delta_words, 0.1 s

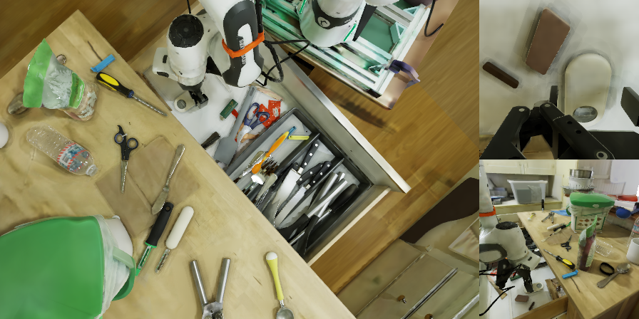R -147 933 232, -12 98 -12, 58 -3 -82, 69. Camera 771, 0 100 3, 100 0 0

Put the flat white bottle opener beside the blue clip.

R left 8 down 18 near 6 ccw 1 tipleft 1 close 1
